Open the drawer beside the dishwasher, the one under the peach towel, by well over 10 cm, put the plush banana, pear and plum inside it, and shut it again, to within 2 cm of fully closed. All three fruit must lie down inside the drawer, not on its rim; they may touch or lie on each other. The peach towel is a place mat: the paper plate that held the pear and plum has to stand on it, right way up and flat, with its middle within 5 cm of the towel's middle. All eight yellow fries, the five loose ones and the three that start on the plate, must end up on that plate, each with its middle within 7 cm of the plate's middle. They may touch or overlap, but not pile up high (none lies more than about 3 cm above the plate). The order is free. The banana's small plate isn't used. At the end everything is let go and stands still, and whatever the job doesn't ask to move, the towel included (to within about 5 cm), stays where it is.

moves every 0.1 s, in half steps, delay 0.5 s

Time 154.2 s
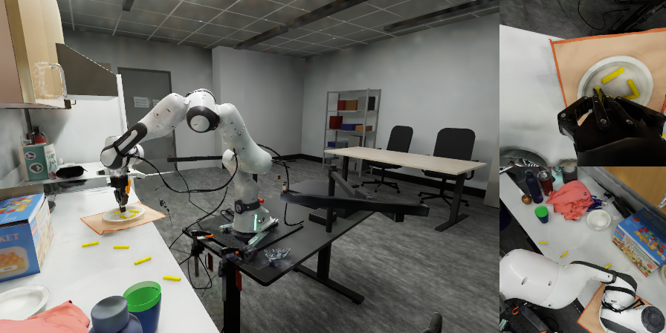C512 R349617537500600499569500427009e453499508

hold
hold
hold
hold
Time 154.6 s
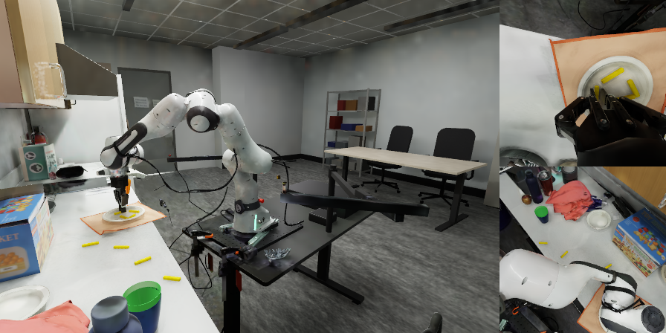C512 R349617537500600499569500427021e454498508

hold
R500476500
R500454500
R518432472
R537418444
R551436423
R563462411
R567486417
R565498427
R557498433506504502500
R551496435506504504500
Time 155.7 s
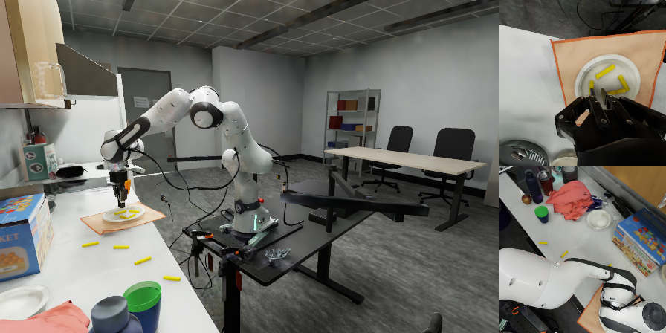C512 R351608531499600498569499428021e459495509

R547494433506504504500
R547492431504504506500
R545492431504504506500
R545490431504504506505
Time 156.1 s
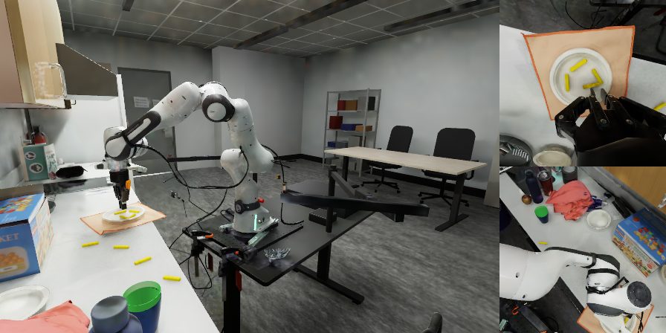C512 R360607518502600497570497428021e467490509

R543490431504504506500
R541490431504504506500
R539490430502504506500
R539490430502504508500
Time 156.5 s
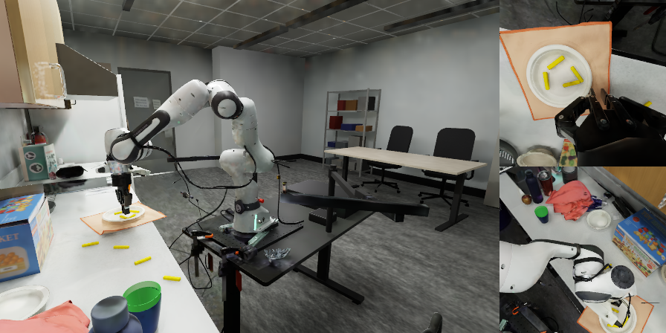C512 R369607505502600498569497428021e474488508

R537490430502504508500
R537488428504504508500
R537488428504504508500
R535488428504504508500
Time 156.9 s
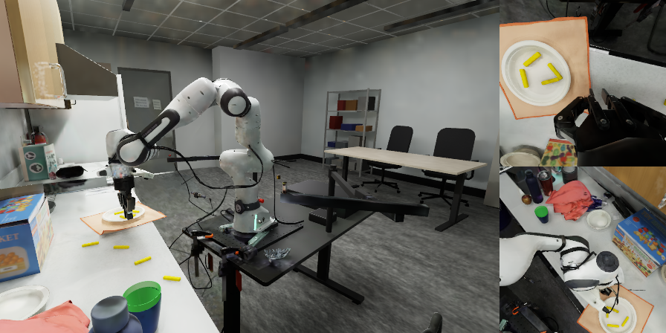C512 R377607493503600498569497428026e480486508

R533488428502502508500
R531488428502504508500
R531488426502504508500
R531488424502504508500
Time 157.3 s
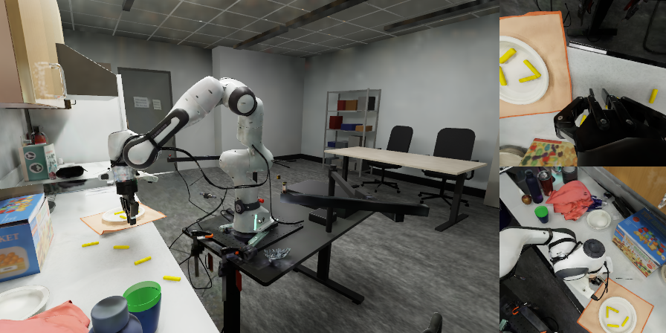C512 R387608479503600498568497427026e486485508

R531488420502504508500
R531488416502504508500
R529486412502506508505
R527486412502506510505
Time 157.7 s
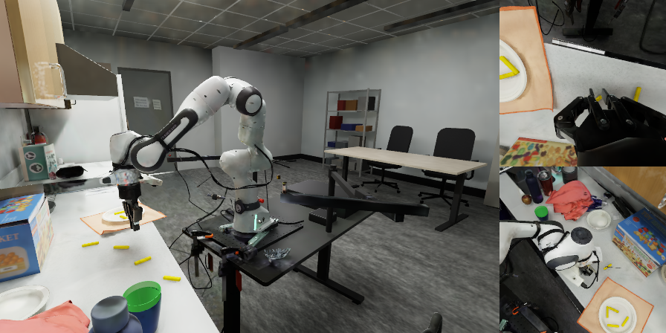C512 R395608468504600499569497427026e491485507

R521488418502506510500
R513490434502504508500
R505490446502504508500
R501490454504504508500
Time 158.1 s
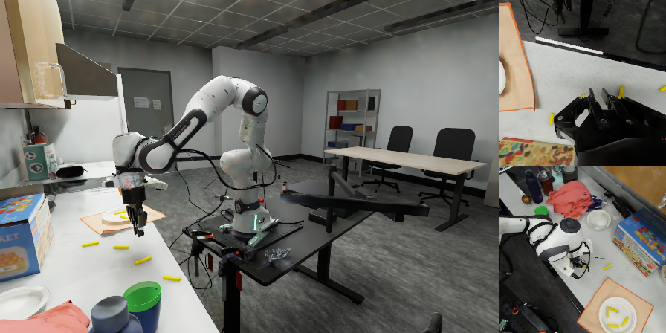C512 R404608457504600499569497427028e494486506

R499490458504506508500
R498490462504506506500
R498490466504504506500
R496490470504504506500
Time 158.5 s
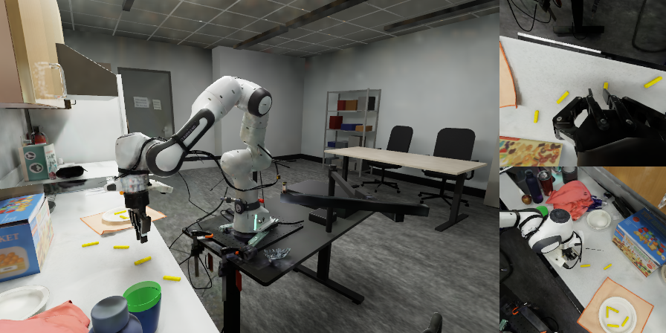C512 R409608447503600498569497427031e497486505

R494492472504504506500
R494492472502504506500
R494492472502504506500
R492492476504504506500
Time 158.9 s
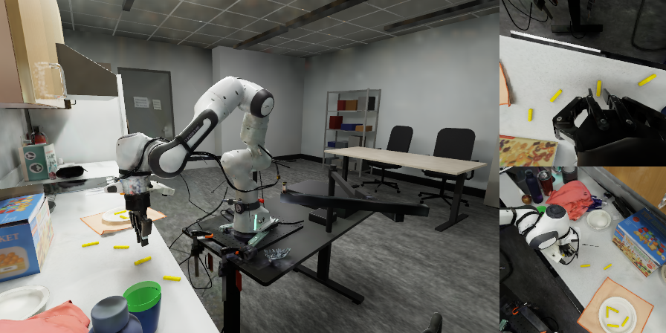C512 R412607443502600498568497427031e498487503

R490492480504504506500
R488492484504504506500
R486492486504504506500
R486492488502504506500
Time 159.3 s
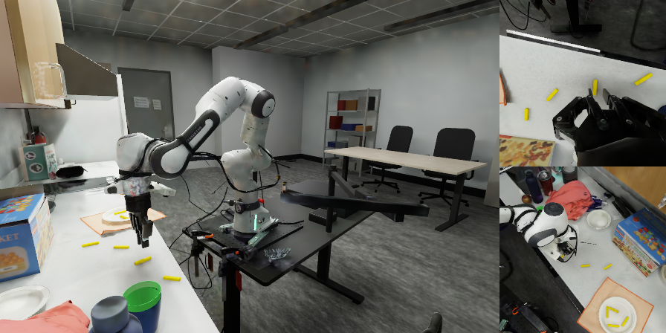C512 R413607440502600498568497427031e499488502

R486492488502504506500
R488494490502502504500
R490496494
R492496500
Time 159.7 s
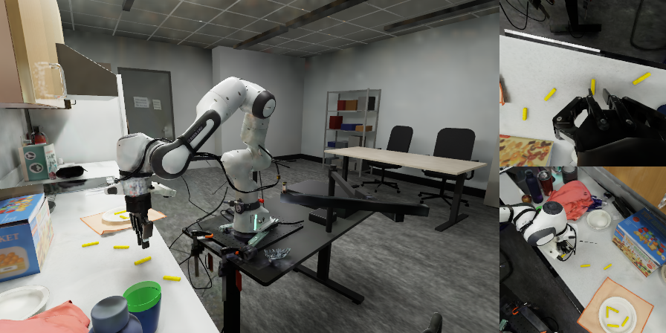C512 R414607439502600498568497427031e499488502

R494498502
R498498504
hold
hold
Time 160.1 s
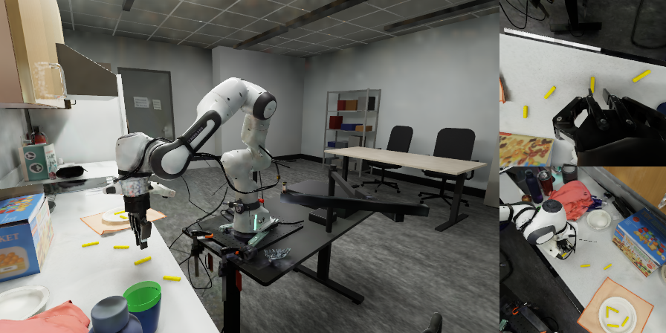C512 R413607437501600499567499426031e500489500

R504500500
R504500500
R504500500
R504500500
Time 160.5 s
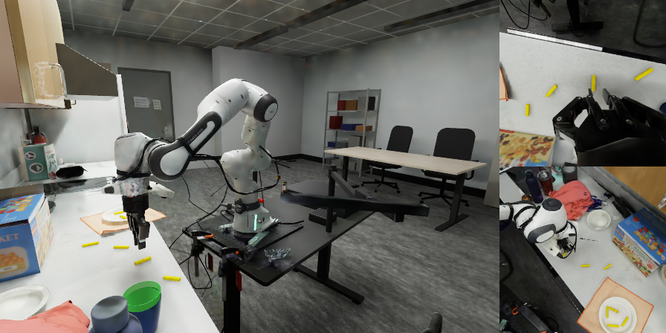C512 R411606437499600500567500426031e501490499

R504500500
R504500500
hold
hold
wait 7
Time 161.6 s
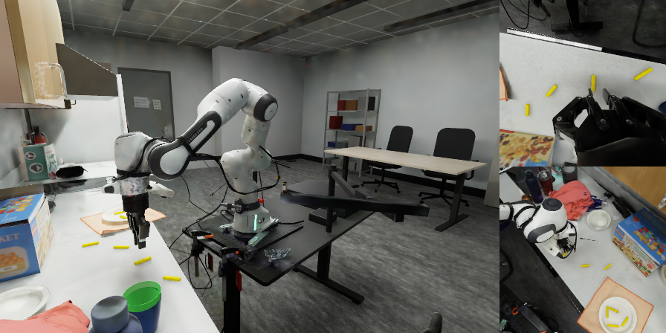C512 R412606437500600499567500426031e501490499

hold
hold
R500522500
R500540502
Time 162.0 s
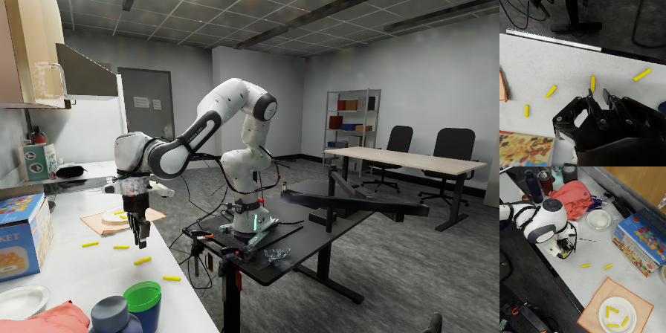C512 R412606437501600499567499426031e501490499

R500552502
R492554504
R486548504
R482542504502500506500
R480536502502500506500
R480532500502500506500
R480532500
R480532502
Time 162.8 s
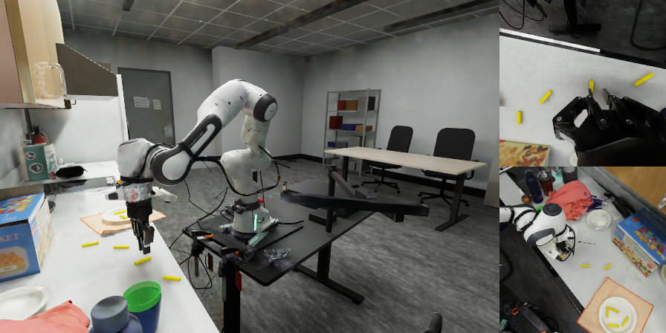C512 R415613438502600499568497426031e500491498

R480532502
R482526502
R482520502
R482516502
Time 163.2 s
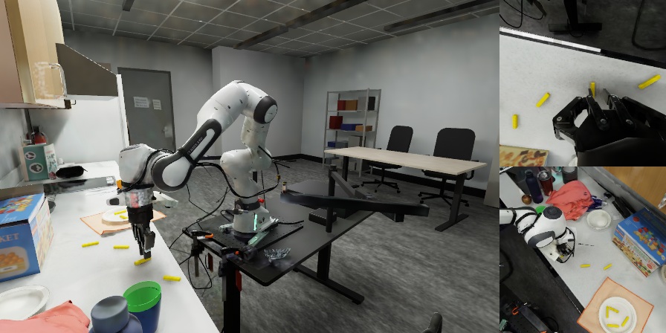C512 R415616438502600499568498427031e500492496

R482512502
R482512502
R484510502
R488508500
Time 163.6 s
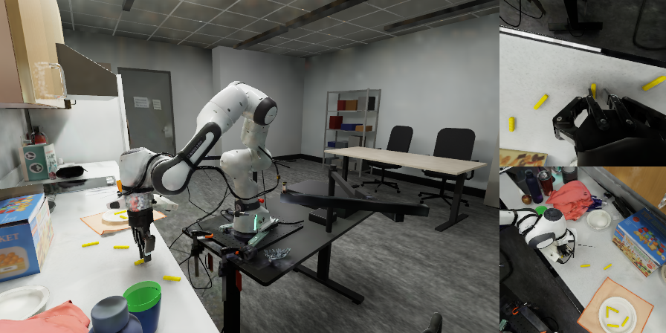C512 R415618438502600499568498427031e500493495

R494504498
R496500494
R498496494
R498496494
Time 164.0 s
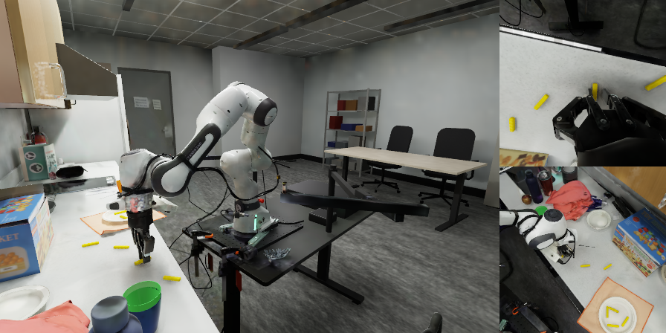C512 R414619438501600499568499427031e500494494

R500496498
hold
hold
hold
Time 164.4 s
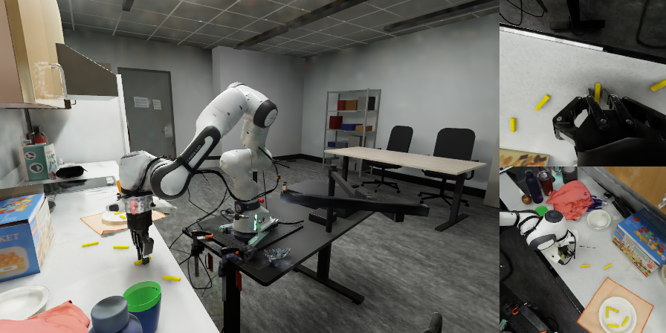C512 R413621438499600500568500426031e500495493

R502500502500500498469
R504500502500500498469
R504500500500500498472
R504500500500500498482
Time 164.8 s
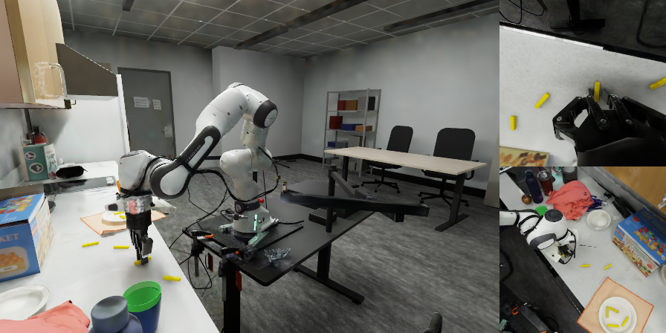C512 R412620438499600499568500427031e500495492

R504500500500500498491
R504500500500500498491
R504500500500500498491
hold
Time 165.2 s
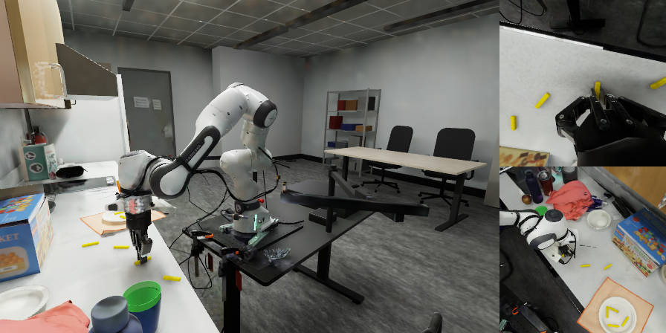C512 R412620438499600499568500426014e500495492

hold
hold
hold
R502494500
R502488500
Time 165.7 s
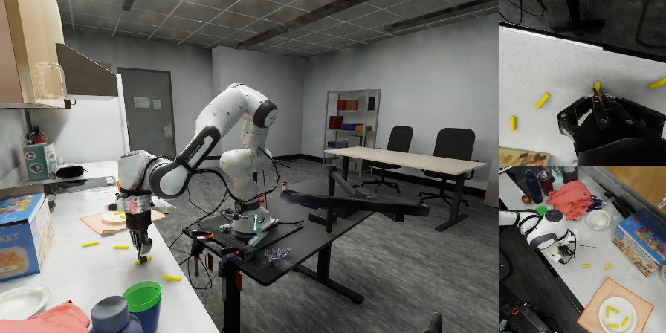C512 R412620438500600500568500426009e500495492

R498460504500506500491
R496430508500510500491
R482422532500514502491
R471428554500516502491
R469444570500516500491
R467466586502516500491
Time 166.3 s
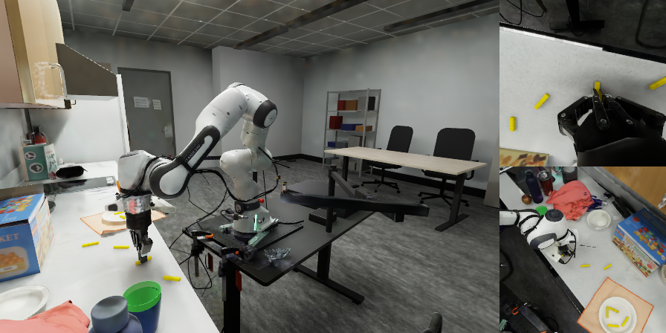C512 R413620438500600500568500426009e500495493

R467482592502516500491
R467492594502514500491
R467496592502514500491
R461496592502512502491
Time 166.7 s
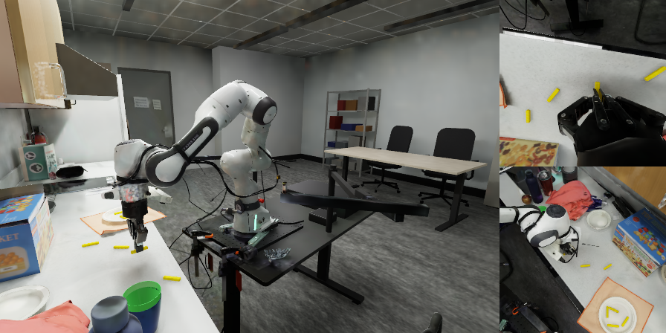C512 R407610442500600499563499422009e500491497

R457496591500510502491
R453496591500510502491
R451496591500510502491
R449496589500510504491
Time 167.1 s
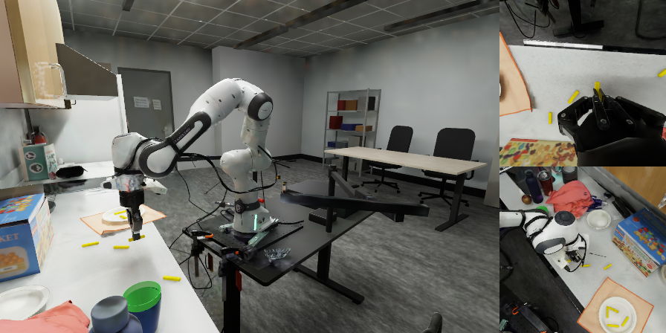C512 R402608453500600499557499418009e498489500

R449494589500510504491
R449494589500508504491
R449494589500508504491
R449496589500508504491
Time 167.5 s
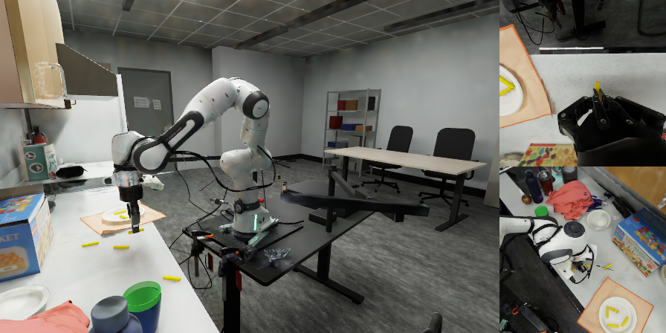C512 R395608468501600500550499414009e494488502

R449496589500510504491
R449496589502510504491
R447494587502510504491
R447494585502510504491
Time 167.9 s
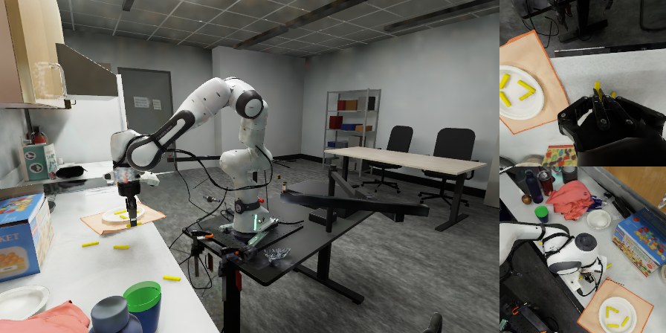C512 R387607481502600499545499411009e490487504

R445494581502508504491
R441492581502508504491
R441492581502508504491
R441490581502510504491
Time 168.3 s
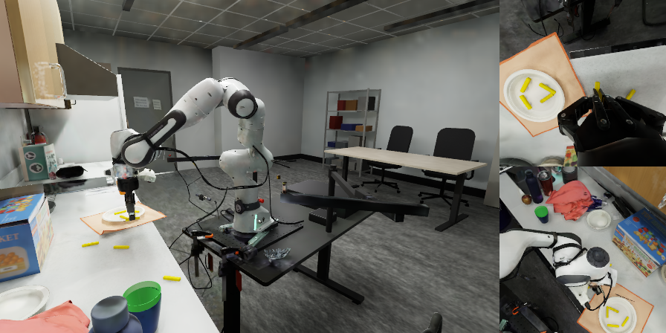C512 R381607492502600499540498408009e485487505

R441492583504510504491
R441492583504510502491
R443494581504510502491
R457496555504506502491
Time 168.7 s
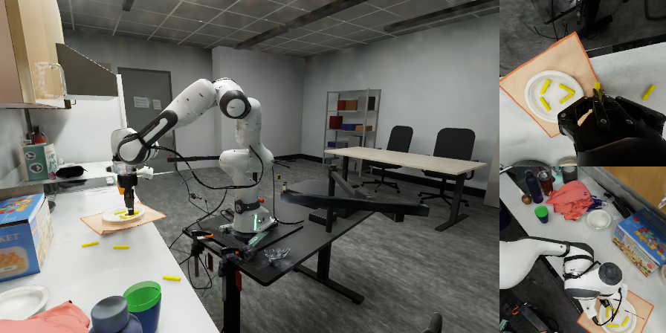C512 R373607507501600498534498406009e479487507

R461510548506506500491
R466520540506506500491
R466526540506506500491
R470526540506504500491
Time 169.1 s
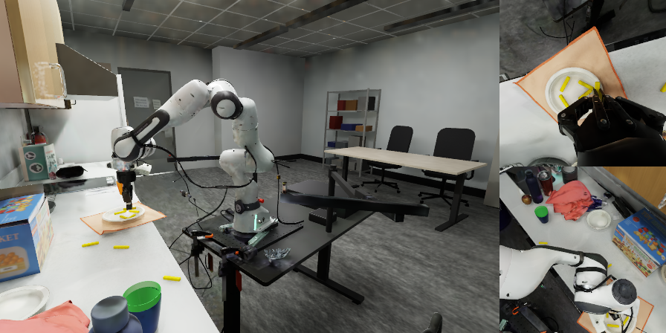C512 R366606518500600498529498404009e473488509

R474520534506502502491
R480520522506502502491
R484518512
R486520506
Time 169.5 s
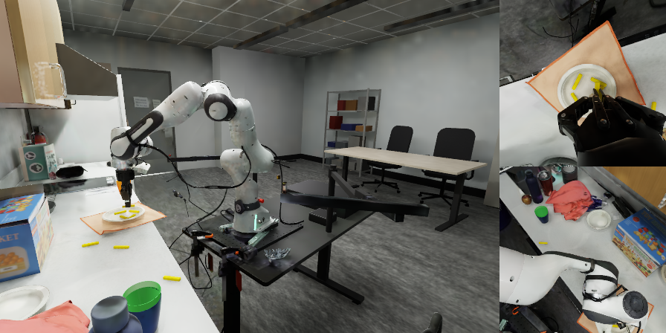C512 R361608526500600497525497403009e467490509

R486520506
R486522508506498502491
R486522510506498504491
R484516512506500504491
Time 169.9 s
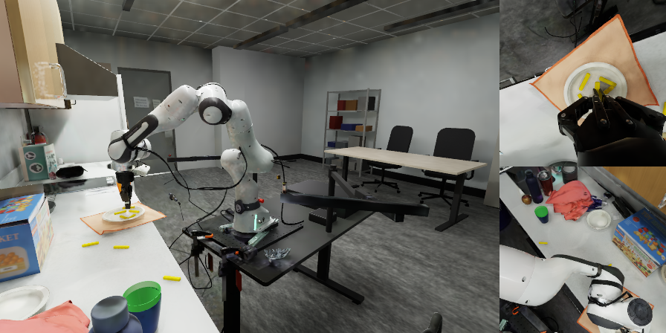C512 R359611530501600498523497403009e464493507

R484510512506500506491
R484504510506500506491
R484502510504500506491
R484502508504500506491
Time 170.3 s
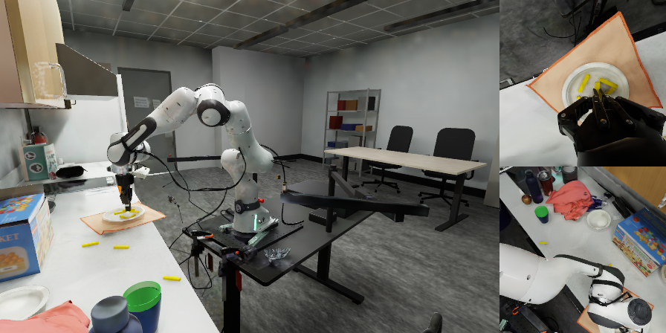C512 R360614529502600498523497403009e462494506

R486502508504500506491
R488502508504500504491
R492502506
R496502502
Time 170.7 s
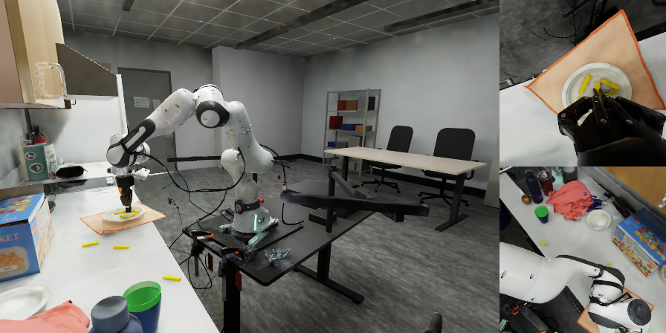C512 R360615530502600498523497403009e462495506

hold
hold
hold
hold
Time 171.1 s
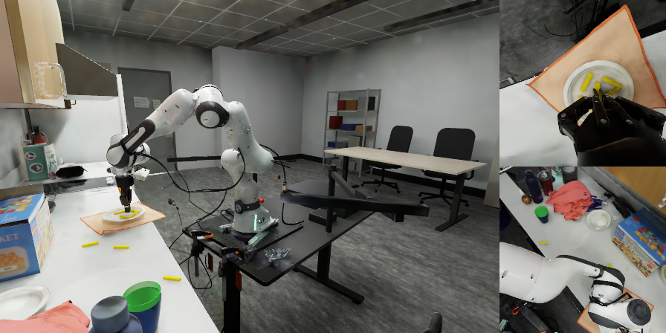C512 R358615531500600499523499403009e461495505

hold
R502498500500500500514
R502498500500500500512
R502498500500500500512
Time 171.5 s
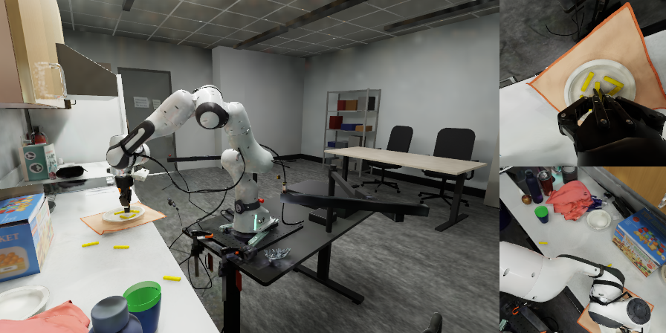C512 R358615531500600500523500403009e461496505

hold
hold
hold
hold
hold
